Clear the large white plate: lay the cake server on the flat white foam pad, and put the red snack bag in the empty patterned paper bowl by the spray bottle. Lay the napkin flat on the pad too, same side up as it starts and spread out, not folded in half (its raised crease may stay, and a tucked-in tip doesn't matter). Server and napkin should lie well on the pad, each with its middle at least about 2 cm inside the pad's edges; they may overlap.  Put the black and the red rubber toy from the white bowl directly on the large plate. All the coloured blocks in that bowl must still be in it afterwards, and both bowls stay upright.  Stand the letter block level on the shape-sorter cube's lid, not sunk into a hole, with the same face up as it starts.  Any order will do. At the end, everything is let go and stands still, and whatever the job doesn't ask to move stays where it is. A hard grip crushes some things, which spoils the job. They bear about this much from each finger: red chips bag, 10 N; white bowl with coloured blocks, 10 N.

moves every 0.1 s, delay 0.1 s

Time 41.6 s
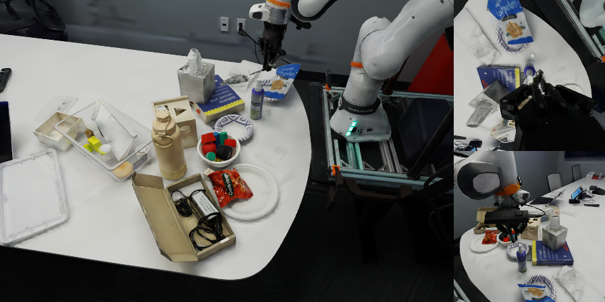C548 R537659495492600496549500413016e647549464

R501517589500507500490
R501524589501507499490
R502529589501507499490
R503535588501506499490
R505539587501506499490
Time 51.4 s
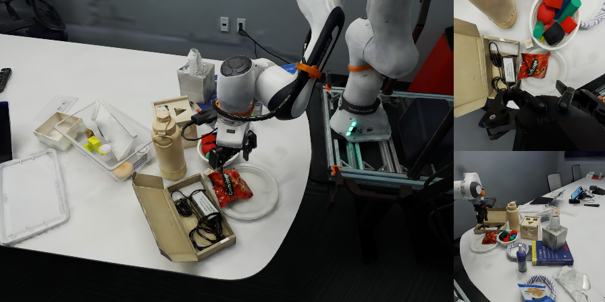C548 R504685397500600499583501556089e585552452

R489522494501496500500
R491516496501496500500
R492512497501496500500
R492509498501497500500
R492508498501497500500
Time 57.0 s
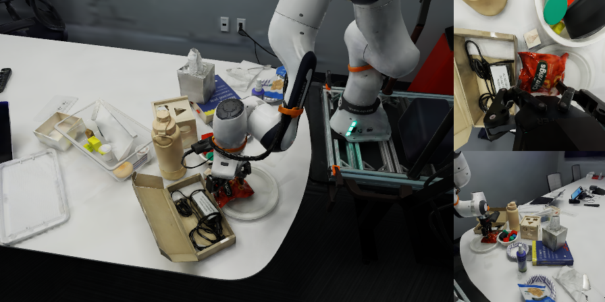C548 R501712395500600500586500551089e567565444

R521500509500516499500
R523499510500526499500
R525499511500533498500
R525498512500537498500
R525498512500539497500
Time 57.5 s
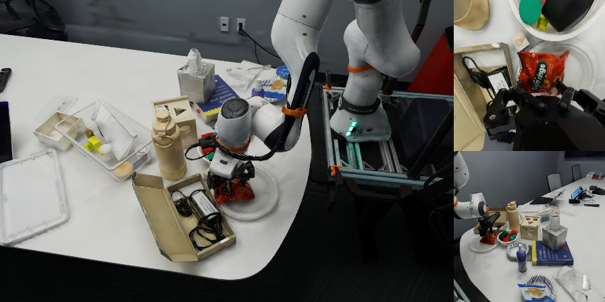C548 R503713396498600499596502527089e569564443

R523498511500540497500
R522499510500541497500
R520499509500541497500
R519499509500541497500
R518499508500541497500
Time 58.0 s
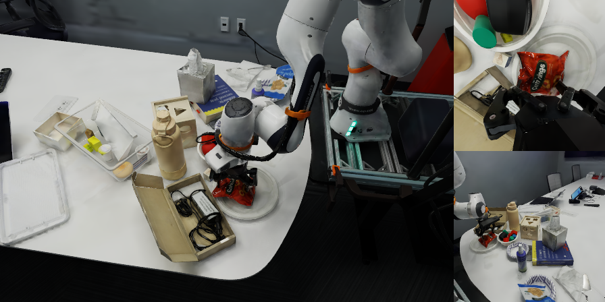C548 R505713397498600499597502477089e572563441

R517499508500541497500
R517499507500537497500
R517499507500533497500
R517499507500522497500
R516499506500513497500
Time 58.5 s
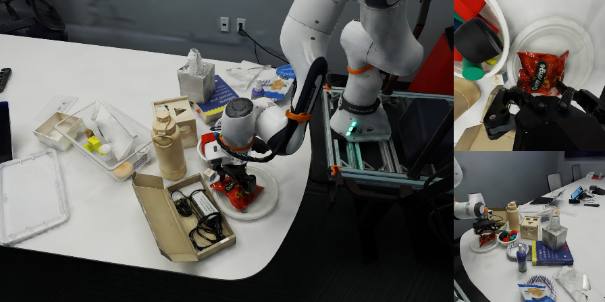C548 R505713397498600500577502436089e574563438

R515487506500508497500
R514476505499506497500
R509454503499510497500
R505434501499514497500
R502430499499515497500
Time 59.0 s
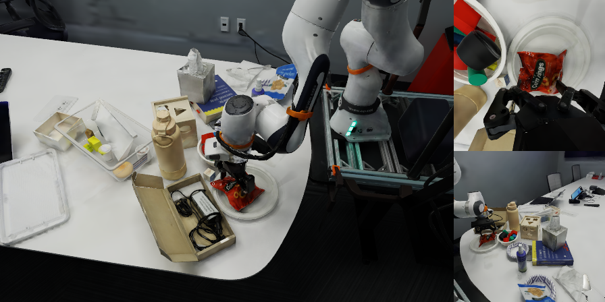C548 R504708397497600500569502428089e576562439

R501433497499515497500
R504450499500512497500
R507465501500509497500
R509480503501506497500
R510488504501503497500
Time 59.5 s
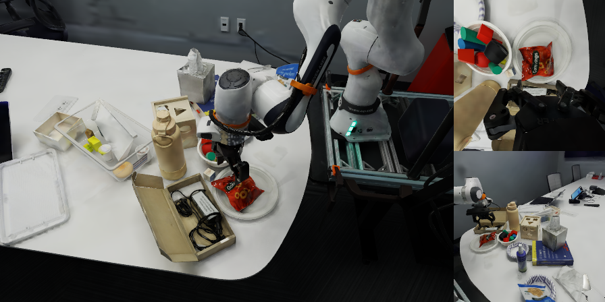C548 R501690395497600499557501418089e583555444

R510491504501502497500
R510492504501501497500
R510492504501500497500
R510492504501500497500
R508491504
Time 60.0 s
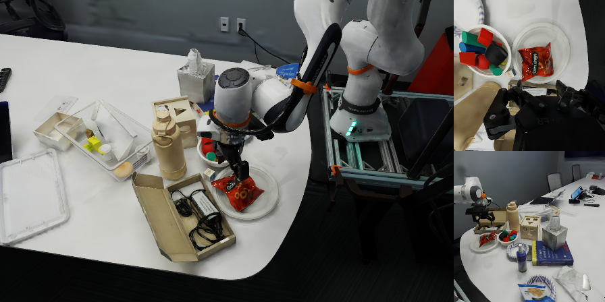C548 R502690395498600500555501417089e584555445

R506492503
R504495502
R503498501
R503501501
R502503501
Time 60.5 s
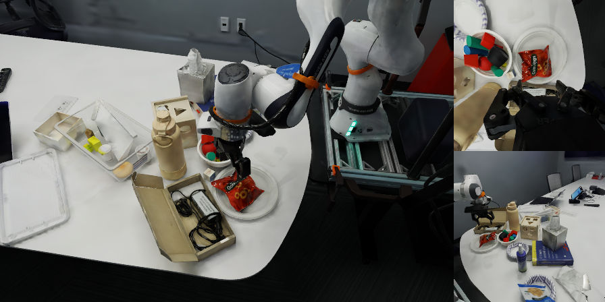C548 R503687396500600500555500417089e585554446

R502503500
R500501500
R499501499
hold
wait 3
R498504497497498502460
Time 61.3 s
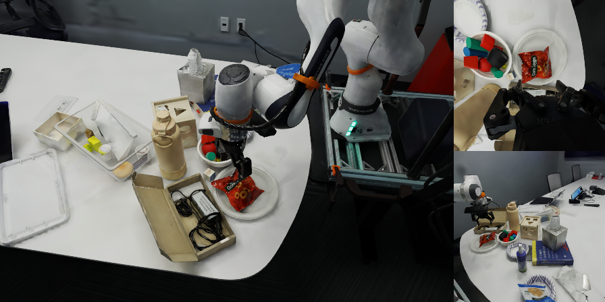C548 R504688396500600500555500417089e585554446

R497507495496496504460
R495515490493492507460
R494522486491489509460
R493527484490487511460
R492531485490487511468
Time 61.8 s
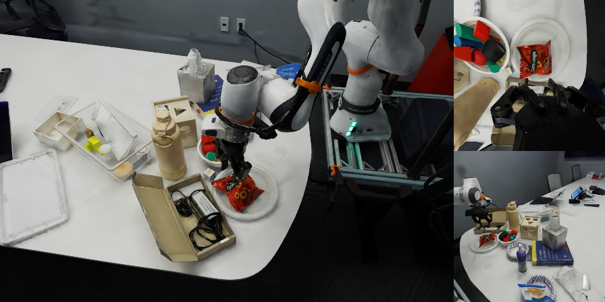C548 R502690393492599493560499420052e585554446

R491532486490487510478
R489532487491488510487
R488532488493490508500
R489532489495492506500
R490531490497494503500
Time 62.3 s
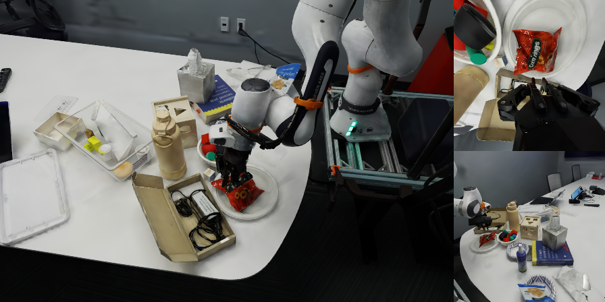C548 R500700388480596480571500429024e578558444

R491529490498496501500
R490525490
R489521490
R489518491
R490516492
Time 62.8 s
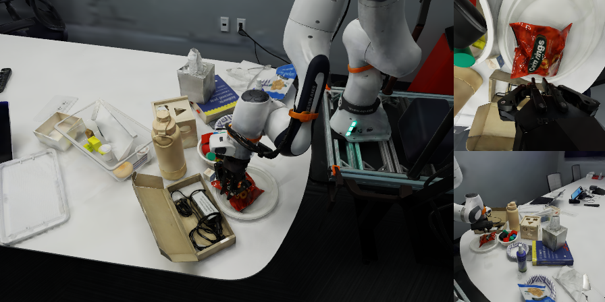C548 R499707387479595478573500431024e572563442

R494513494
R498511497
R501509499
R503507501
R505507503
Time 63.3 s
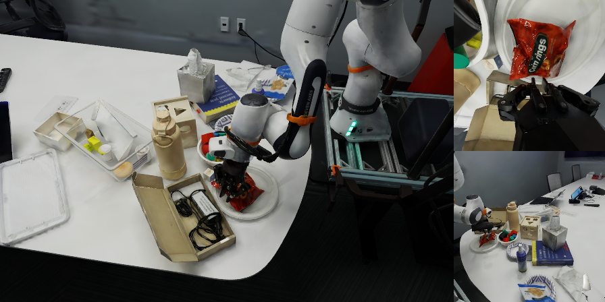C548 R499710387479595478573500431024e570564441

R507506504
R509505505
R510505506
R508504505
R506503503
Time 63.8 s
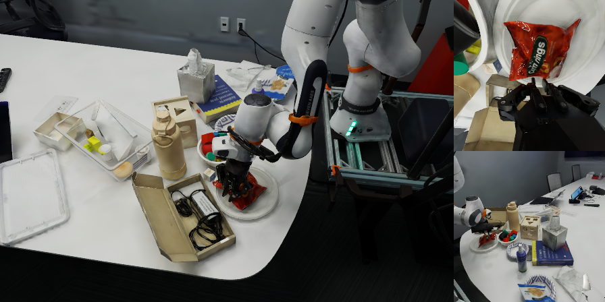C548 R501711388479595477573500431024e570564442

R503501502
R502500501
R501491501500499499500
R501482501501500498500
R505464508505504493540
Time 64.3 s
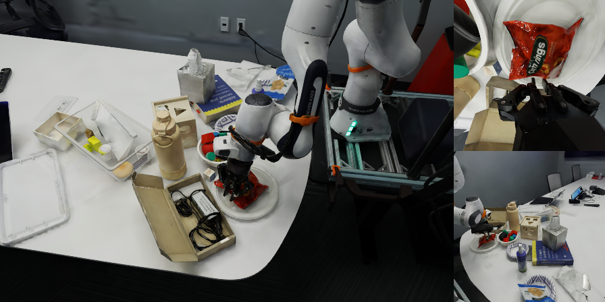C548 R501711388479595477573500431024e571563442

R510448516510509488540
R514442520512513485540
R516442521513514485540
R515455520512513487540
R512469520511511489534
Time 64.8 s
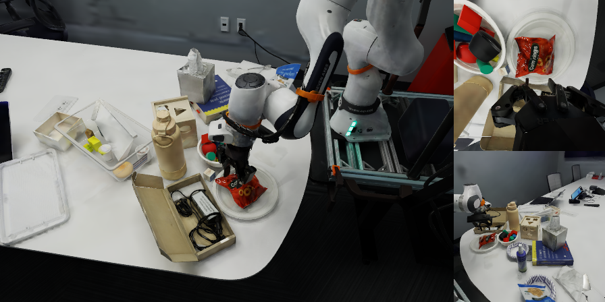C548 R505695394491599489565498424059e584555445

R507483516509508492525
R503491512507506494516
R500496507506504496507
R498498504504503498500
R497498502504502499500
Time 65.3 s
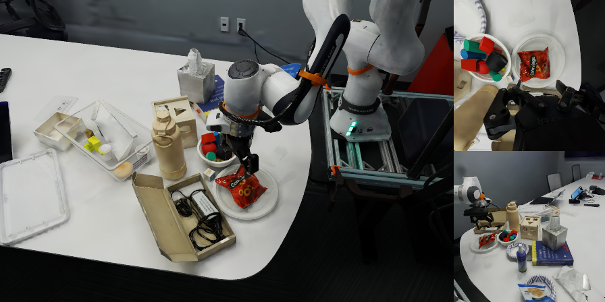C548 R508688399499600496559498419089e588552448

R497498502503502499500
R497498502503501499500
R497498502503501499500
R496499501
R497500500
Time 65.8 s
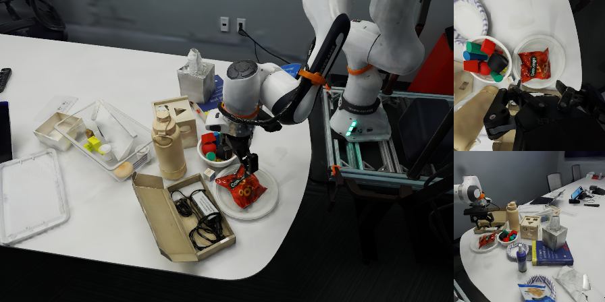C548 R508688399500600498558498419089e588552448

R498501499
R499503500
R499503500
R499503500
R499502500
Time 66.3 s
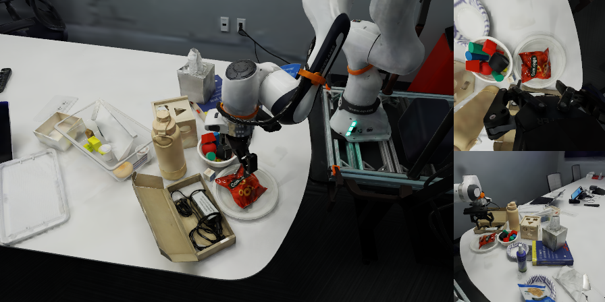C548 R508687399500600499558499418089e588552448

hold
hold
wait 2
R499503499501499502500
R498506498503497503500
R497514496506495506500
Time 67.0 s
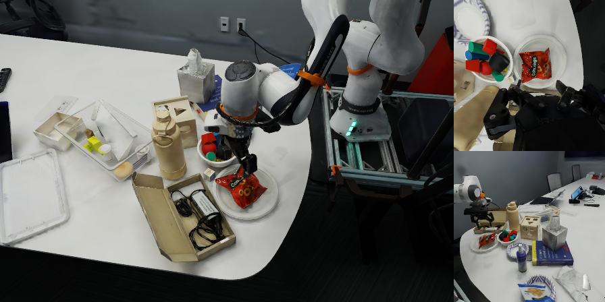C548 R507688399500600500558500419089e588552447

R495520493508493508500
R492530490511490512500
R491536488513488514500
R490542487513488513500
R491546487511489512500
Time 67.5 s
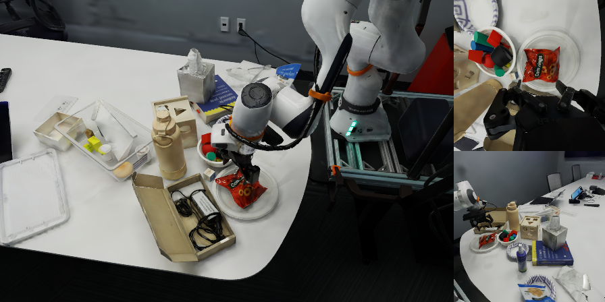C548 R506696398487598514566519428089e585555441

R492544491507493508500
R493541494503496504500
R495533497
R496525498
R498518498
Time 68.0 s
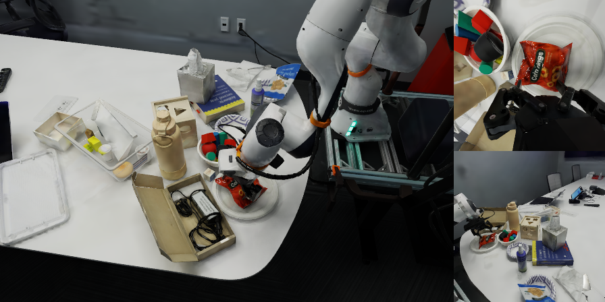C548 R505711396479595521570530435089e581563430

R500513497
R500508498
R501506498
R501496499
R502486500498501500500
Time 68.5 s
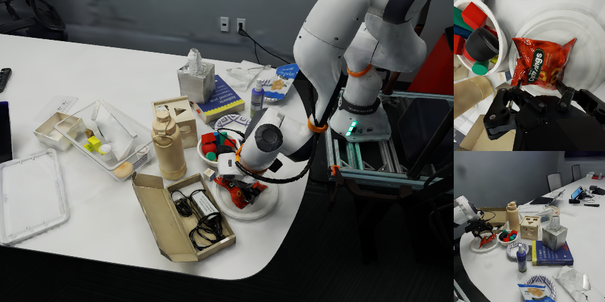C548 R504714395478595521570531435089e579565429

R503465503493505495500
R506444507488510491500
R509435511485512487500
R512432515483512485500
R516445515484510486500
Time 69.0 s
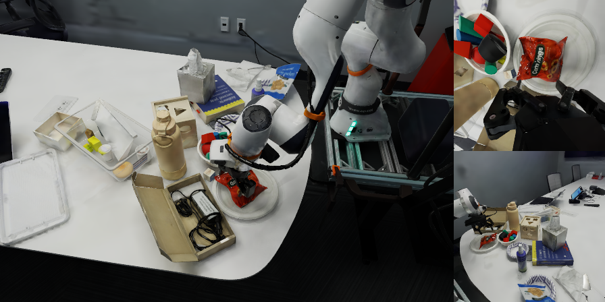C548 R502702396486598514564520426089e581560436

R519458513486507488500
R519473508490504491500
R518483505492502494500
R516490502495500496500
R514494501496499497500
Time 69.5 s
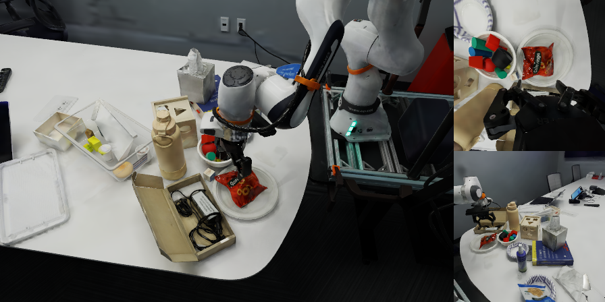C548 R503689399497600503557504418089e585553447

R513495501497499497500
R511495501497499498500
R510494502497499498500
R510494502497499498500
R509494502498499498500
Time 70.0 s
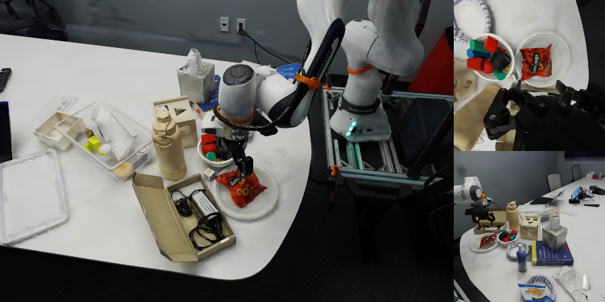C548 R505689399499600501556502417089e586553447

R506495502
R504497501
hold
hold
R499502499
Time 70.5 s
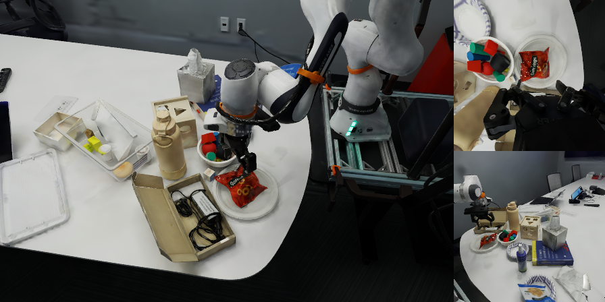C548 R507687400500600500557500418089e587552449

R498502499
R498502499
R498502499
R498502499
R498502499
R498502499
R498502499
R498502499
R498502499
R498501499
R497500499
R498500499
hold
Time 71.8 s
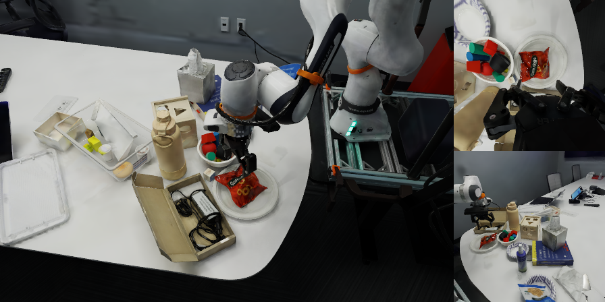C548 R507688400500600500557500418089e587552449

hold
hold
hold
R501500502499502500460
R502500504498503499460
R504499507496507498460
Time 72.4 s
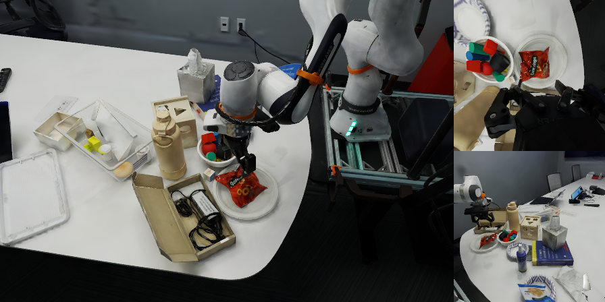C548 R507688400501600499557499418081e587552449

R505499511494510497461
R509499517492515496471
R513498521490518495480
R515496524489520495490
R517494525488521496500
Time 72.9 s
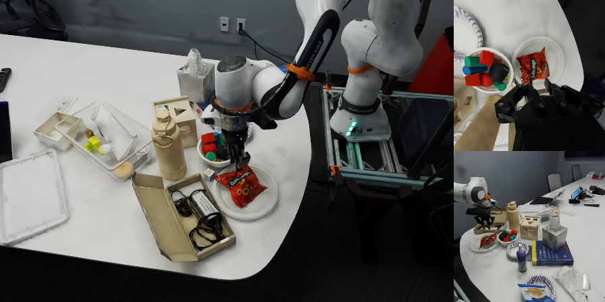C548 R508689403506599491541489409037e586552451

R517493525488521497500
R518493525487522497500
R518495524487522498500
R518497523487522499500
R517500522487522500500
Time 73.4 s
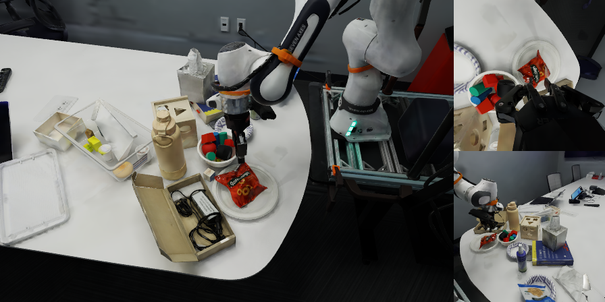C548 R511689411508596472511471405036e589550456

R516502521486521501500
R515504520486521502500
R514505520486521503500
R512507518487520504500
R511508516488519505500
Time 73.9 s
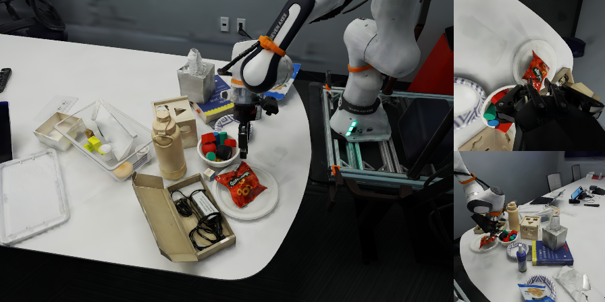C548 R514692416498588452483453414036e591549459

R510509514489518506500
R509511513490516506500
R508512511491514506500
R507514509491513506500
R507514506492511506500
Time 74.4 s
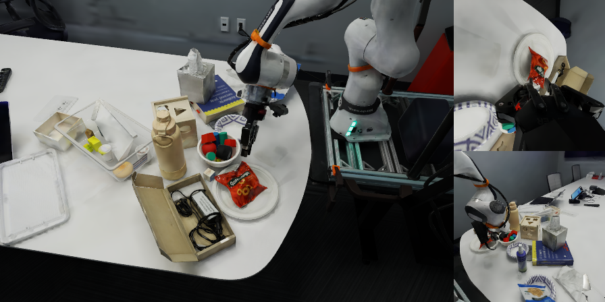C548 R515696420479578441468438428036e590549459

R506515506492510505500
R506514505493508505500
R505513505494507505500
R504511505495506505500
R504510505495506504500
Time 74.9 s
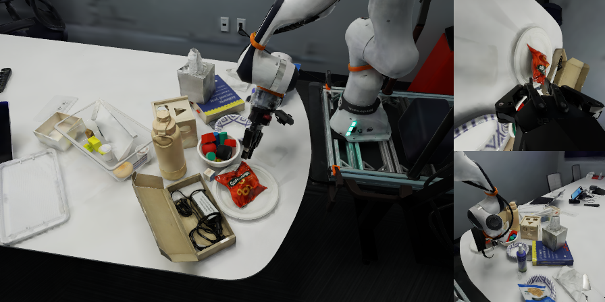C548 R516700420466570437464429440036e585551459

R505509505496505504500
R505508505496504504500
R506507504497504503500
R506507504497503503500
R506506504498503503500
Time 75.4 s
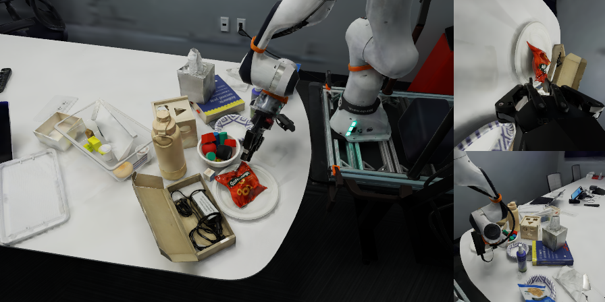C548 R515703420459565436463424446036e581552458

R506506504498503503500
R506504504
R506503504
R506502505
R506501504
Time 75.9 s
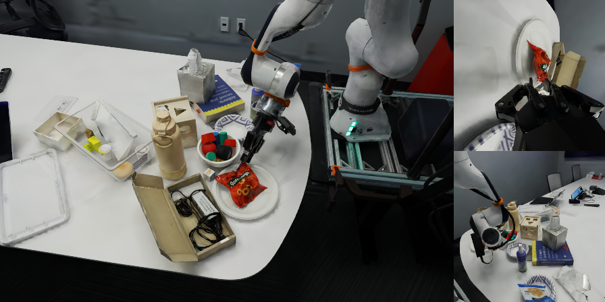C548 R515704420455563436464422449036e579553458

R506501504
R506501504
R505500503
R503499501
hold
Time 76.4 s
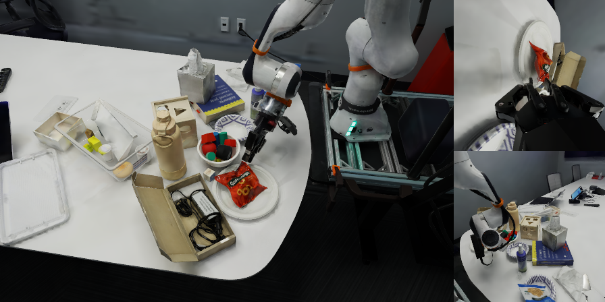C548 R517705421455563436464422449036e579553458

R500498499
R499498499
R499498499
R499498499
R499498499
R499498499
R500498499
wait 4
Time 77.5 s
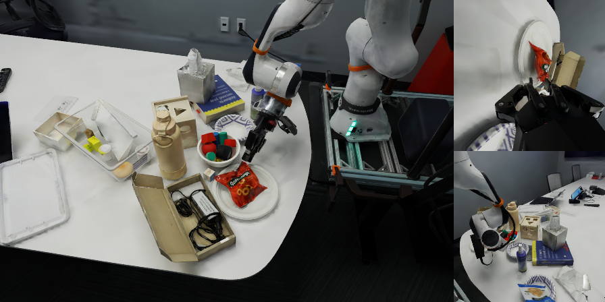C548 R516705421455562436464422449037e580553458

hold
R498503495
R495506491
R492509486
R488512483
R488514483500499500500
R488516485499499500500
R490515489498500500500
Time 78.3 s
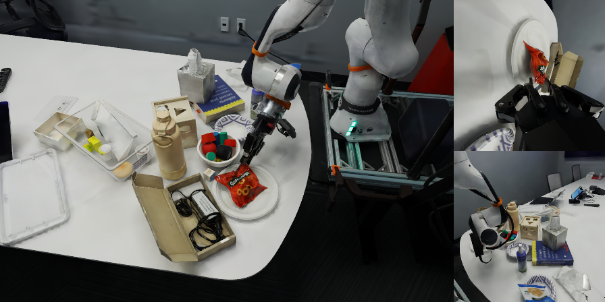C548 R514704417454561435465421450037e579554457

R492512492497500501500
R494509495497500502500
R494507497497499502500
R494506498498500502500
R495506500498500502500
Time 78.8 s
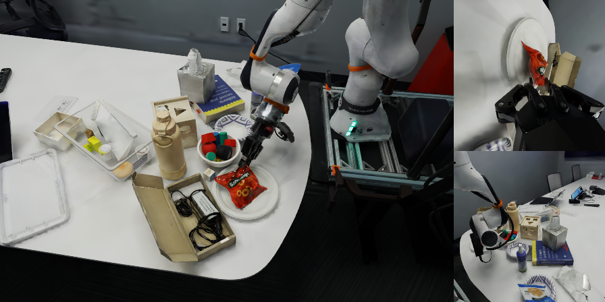C548 R513705414453558433466418453037e576556456

R495507501
R496508502
R497509503
R497509503
R497508503
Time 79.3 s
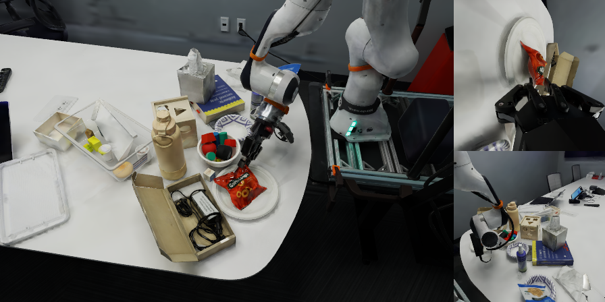C548 R512704413452556432467417454037e576556456

R497508503
R497506502
R497504500
R498501499
hold
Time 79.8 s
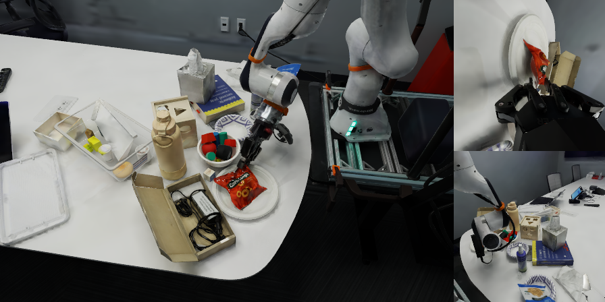C548 R512707414452556432467417455037e574557456

hold
hold
hold
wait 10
R501499500500500500481
R501499500500500500481
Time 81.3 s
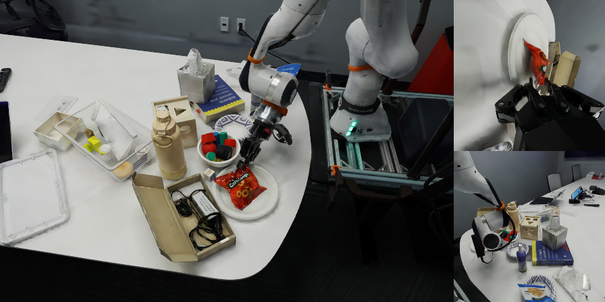C548 R511707414452556432468417455035e573557456

R501499501500500500484
R501499501500500500494
hold
hold
hold
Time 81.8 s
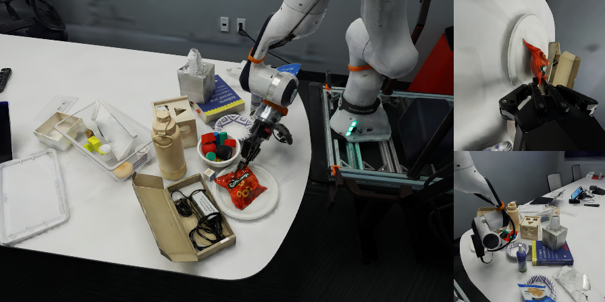C548 R512706414452556432468417455018e575557456

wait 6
R499493500
R499486500
R500469500
R501454500
R503447498
R504444497
R506455497
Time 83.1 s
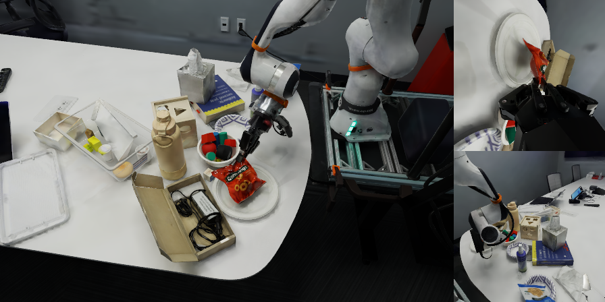C548 R510696415451556433468417454018e583552459

R507466497
R508481497
R507492497
R506498497499499497500
R504502497499499497500
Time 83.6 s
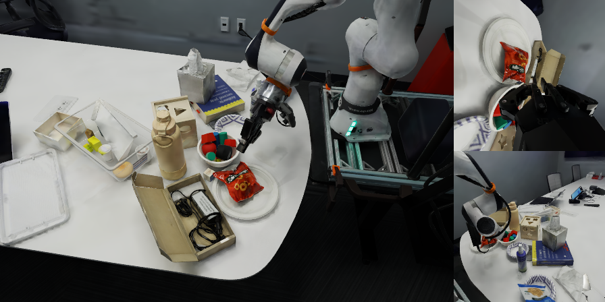C548 R511685415450555433469416455018e595547463

R503502497500499497500
R503502496500498497500
R502501497
R500500497
R498500499
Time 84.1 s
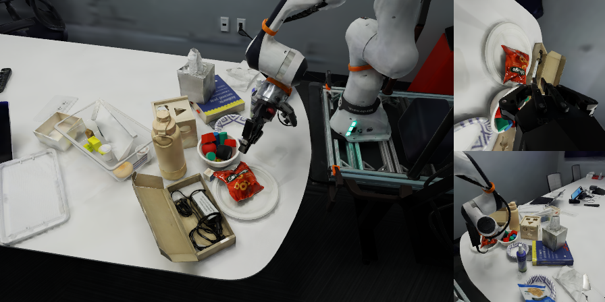C548 R512685414452556432468417455018e596547463

R497500499
R498500499
hold
hold
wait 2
R500500501501499499519
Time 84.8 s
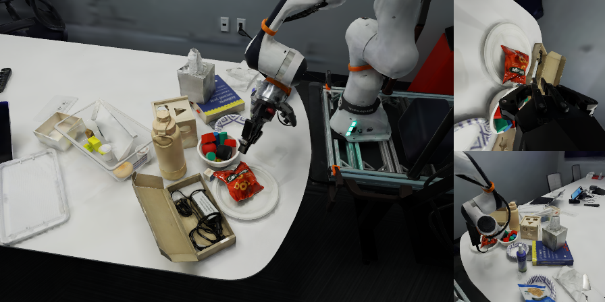C548 R512685414453556432467417454018e596547462

R500499501503497498519
R501498501505495496516
R501496501507493494507
R501493500510490492500
R501491500513487491500
